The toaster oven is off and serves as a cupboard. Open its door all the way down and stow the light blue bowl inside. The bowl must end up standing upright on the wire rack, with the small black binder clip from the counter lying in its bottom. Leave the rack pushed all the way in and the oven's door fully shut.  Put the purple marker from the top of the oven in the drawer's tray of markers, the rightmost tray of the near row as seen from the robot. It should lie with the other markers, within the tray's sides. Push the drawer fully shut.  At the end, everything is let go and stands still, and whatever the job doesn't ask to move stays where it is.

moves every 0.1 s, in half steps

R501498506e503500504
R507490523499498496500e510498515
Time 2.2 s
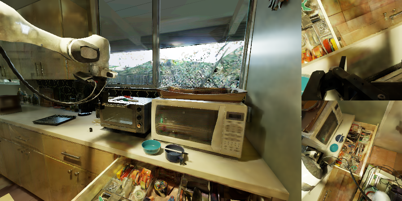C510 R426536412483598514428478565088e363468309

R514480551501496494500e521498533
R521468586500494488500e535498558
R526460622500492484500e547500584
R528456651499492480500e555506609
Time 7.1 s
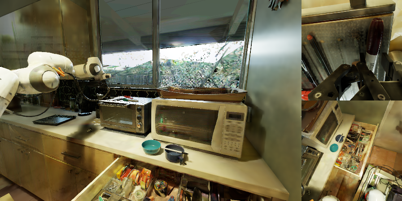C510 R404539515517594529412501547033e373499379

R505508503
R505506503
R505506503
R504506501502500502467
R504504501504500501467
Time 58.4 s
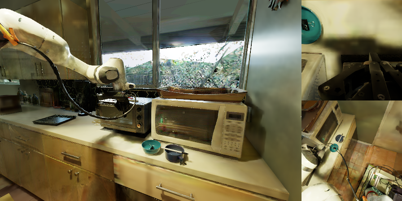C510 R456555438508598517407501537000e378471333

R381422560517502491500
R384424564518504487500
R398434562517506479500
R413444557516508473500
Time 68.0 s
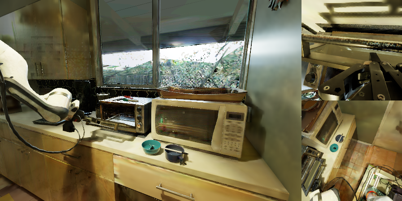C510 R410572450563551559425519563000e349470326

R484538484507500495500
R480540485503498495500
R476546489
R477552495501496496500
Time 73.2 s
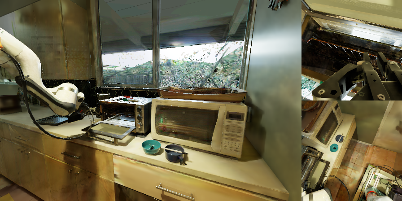C510 R406561470555551566417531546019e361470332

R498488579490488501500
R502494583490488501500
R507498588490486501500
R508498594490484501500
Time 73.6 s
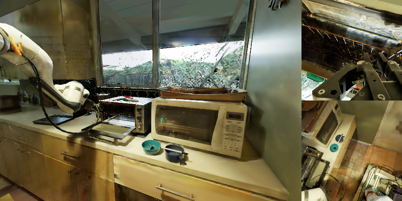C510 R407558480552552568415534539019e371471337

R506502580492488503500
R508518570493492505500
R507526560495496505500
R506530554497498505500
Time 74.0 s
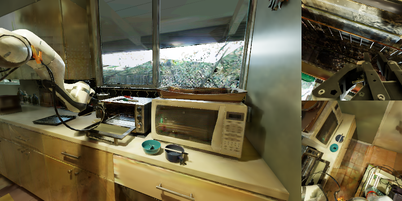C510 R410558489549554568413534535019e381474343

R505528550
R506524544
R506522538
R505518534
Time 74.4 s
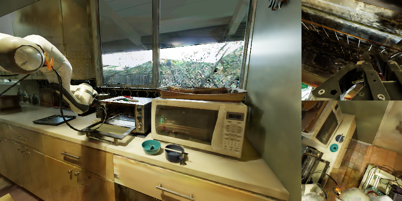C510 R412561493548555568413533535019e386477346

R504518530
R504516528
R506516527
R503514522
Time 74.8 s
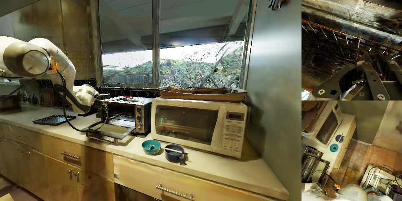C510 R413562496548555569412533535019e389479348

R501512518
R498510514
R498508510
R497508508
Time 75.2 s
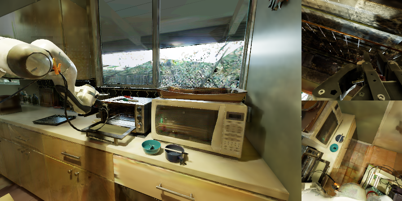C510 R413562497548555569412533535019e390480349

R497508508
R497508508
R497506507
R499504504
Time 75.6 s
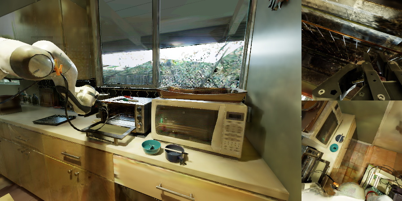C510 R413563498548555568412534534019e391481350

R500500500
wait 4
R507506507
R514514516
R513514516
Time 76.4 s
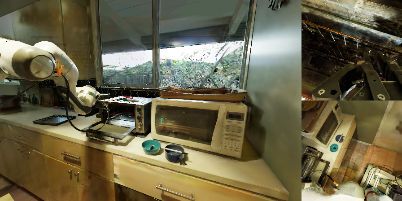C510 R414564499548555568413534535019e392481351

R513518522
R514520524
R514518526
R509514521
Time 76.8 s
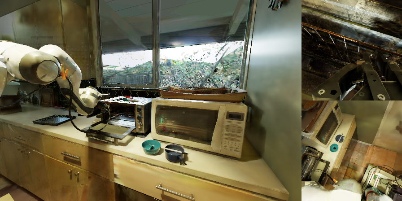C510 R416566501548555568412534535019e394484353

R507514519
R507514519
R509512519
R509512517
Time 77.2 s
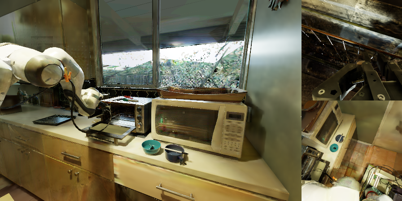C510 R417567503548556568412533535019e396486355

R506510515
R506508515
R504506512
R503504510
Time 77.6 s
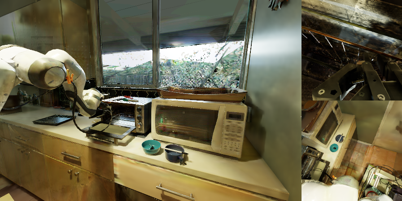C510 R418568504548556568412533535019e397487356

R501502506
R501502506
R501500504500498498481
R501500504500500498481
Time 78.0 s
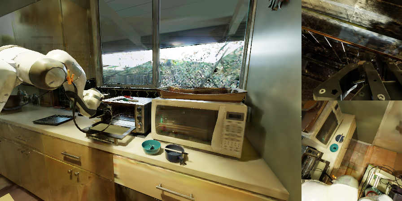C510 R418569505548556568412534534011e397487356

R501500504500500498484
R502500502500500498493
R506500501
R506500501
R506500501
R506500501
R506500501
R506500501
R506500501
R506500501
R506500501
R506500501
R506500501
R506500501
R506500501
R506500501
R506500501
R506500501
R506500501
R506500501
R506498501
R506500501
R496500474498502500497
R484500448494502501497
R474500421492504503497
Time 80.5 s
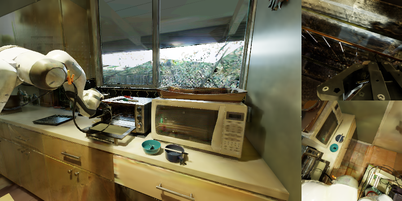C510 R417569504548556568412534534004e396487356

R464500394490504503497
R457500375489506506497
R454500365487506506497
R454500367489506506497
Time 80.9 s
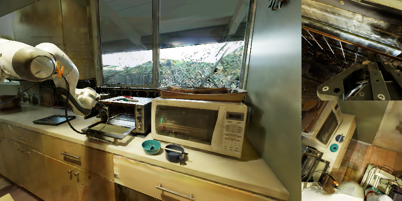C510 R413569494548560565412534533004e390481350

R458500377488506504497
R461498388490506503497
R471498413492506503497
R474498423494504503497
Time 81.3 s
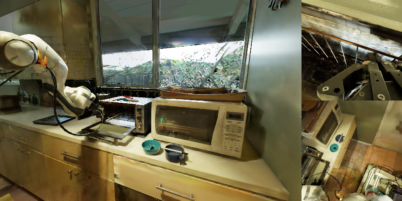C510 R409569484548563561412534534004e382475344

R478498432494502503497
R479498438494502503497
R481498442494502501497
R482496444494502501497
